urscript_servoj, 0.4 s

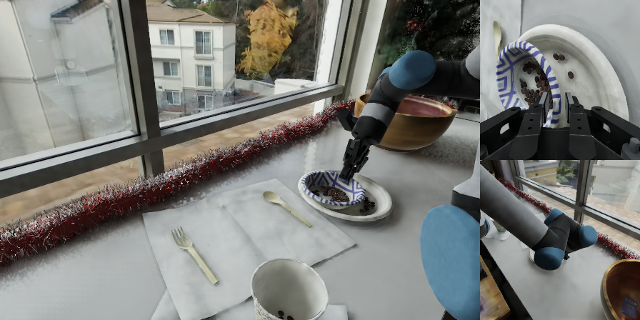R joints -236 -67 111 -101 -70 -62, 408 -215 39, 0 62 -79, 0 -79 -62, 21. Camera 175 415 393, 62 -63 -46, -70 -71 3
servoj([-4.1185, -1.1624, 1.9361, -1.7674, -1.2228, -1.0838])
rq_move(192)

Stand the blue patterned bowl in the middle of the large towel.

servoj([-4.1154, -1.1592, 1.9569, -1.7885, -1.2133, -1.0864])
rq_move(221)
